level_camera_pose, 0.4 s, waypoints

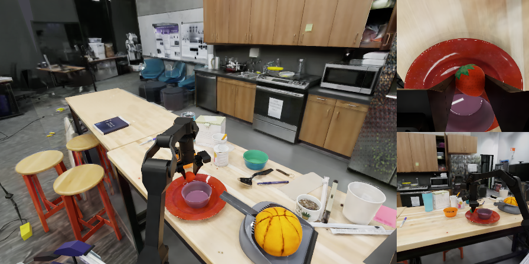R -60 547 698, 1 100 4, 91 -2 41, 36. Camera 613, -2 44 90, 100 4 0
R485637425501600504591498541036

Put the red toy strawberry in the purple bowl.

R490627412501600503591498542000
